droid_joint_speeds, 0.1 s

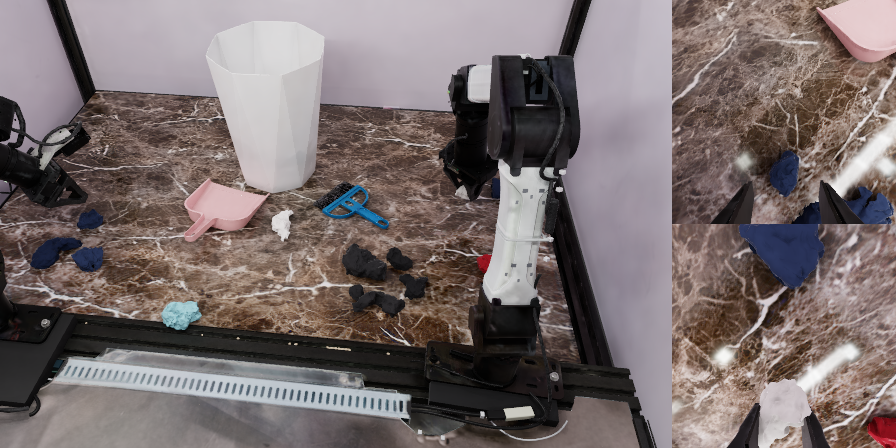R joints 11 108 78 -54 8 52, 367 -375 65, 11 -12 -99, -71 -70 1, 27. L joints 9 64 32 -32 27 43, 252 360 88, 45 -40 -79, -65 -76 1, 44. Camera -486 -221 767, 72 9 -69, 12 -99 0

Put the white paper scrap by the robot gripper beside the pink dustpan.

[0.38, -0.16, -0.12, -0.06, 0.03, 0.10, 0.79, 0.00, 0.00, 0.00, 0.00, 0.00, 0.00, 0.54]
